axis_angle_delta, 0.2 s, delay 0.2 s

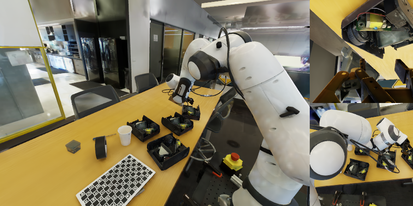R 533 -467 167, -18 -69 -70, 97 -25 0, 49. Camera 117 462 603, 59 -68 -42, -74 -67 4

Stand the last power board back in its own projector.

done
